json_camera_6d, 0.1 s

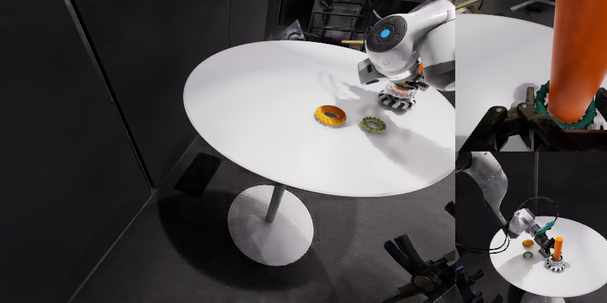R 562 -219 684, 71 4 71, 54 62 -57, 65. Camera 415, 1 -69 -73
{"arm": {"position": [0.562, -0.219, 0.684], "rotation": [0.458, -0.786, -0.414, 0.538, 0.616, -0.575], "gripper": 0.065}}

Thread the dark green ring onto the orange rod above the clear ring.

{"arm": {"position": [0.560, -0.220, 0.682], "rotation": [0.455, -0.787, -0.417, 0.540, 0.616, -0.574], "gripper": 0.043}}
